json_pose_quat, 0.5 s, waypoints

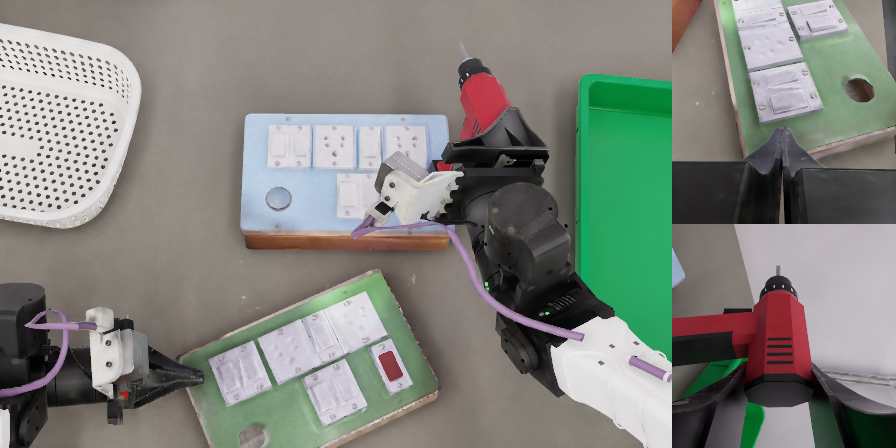R 426 -180 200, 96 15 -23, 25 -14 96, 44. L 201 139 62, 15 -96 -22, -99 -16 3, 0. Camera -4 0 962, 39 -1 -92, 1 -100 2
{"right": {"position": [0.426, -0.180, 0.200], "rotation": [0.359, 0.562, 0.548, 0.506], "gripper": 0.044}, "left": {"position": [0.201, 0.139, 0.062], "rotation": [0.412, 0.601, -0.500, 0.468], "gripper": 0.000}}

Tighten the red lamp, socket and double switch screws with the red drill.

{"right": {"position": [0.426, -0.210, 0.152], "rotation": [0.492, 0.494, 0.519, 0.494], "gripper": 0.000}, "left": {"position": [0.198, 0.143, 0.048], "rotation": [0.406, 0.633, -0.487, 0.444]}}
